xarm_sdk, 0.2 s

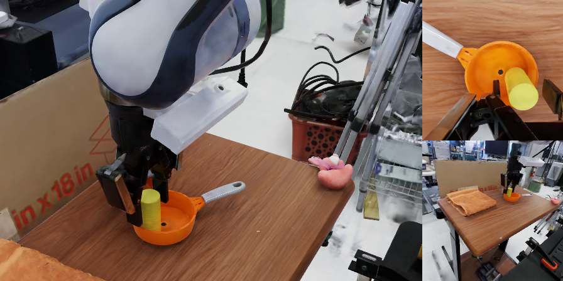R 615 6 50, 0 0 -100, -3 100 0, 53. Camera 251 411 491, 47 -71 -53, -84 -55 0
arm.set_servo_cartesian([615.2, 6.1, 50.2, 179.8, -0.2, -178.5])
arm.set_gripper_position(506)

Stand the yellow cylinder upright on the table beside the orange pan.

arm.set_servo_cartesian([614.5, 5.3, 50.1, 180.1, 0.0, -178.5])
arm.set_gripper_position(121)
